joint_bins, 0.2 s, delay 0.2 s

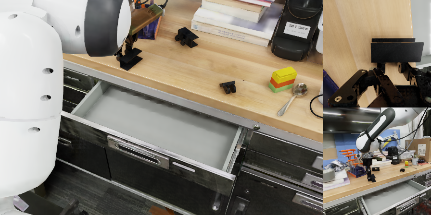R joints 13 36 11 -89 -8 126 -55, 656 260 360, 1 0 -100, -99 17 -1, 37. Camera -32 -257 1012, 60 33 -73, 48 -88 0

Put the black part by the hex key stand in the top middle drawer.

127 109 126 104 132 133 155 0
